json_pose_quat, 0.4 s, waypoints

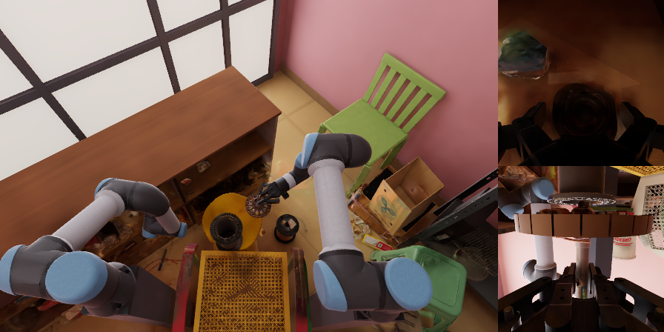R 445 -60 326, -57 82 0, -82 -57 1, 15. L 576 575 24, 51 40 -76, 62 -79 0, 85. Camera -123 -17 1588, 51 1 -86, 2 -100 0
{"right": {"position": [0.445, -0.060, 0.326], "rotation": [0.325, -0.625, 0.328, 0.629], "gripper": 0.015}, "left": {"position": [0.576, 0.575, 0.024], "rotation": [0.114, -0.887, -0.306, -0.328], "gripper": 0.085}}

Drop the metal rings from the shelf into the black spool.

{"right": {"position": [0.445, -0.060, 0.325], "gripper": 0.000}, "left": {"position": [0.577, 0.575, 0.024], "rotation": [0.114, -0.886, -0.305, -0.330], "gripper": 0.045}}
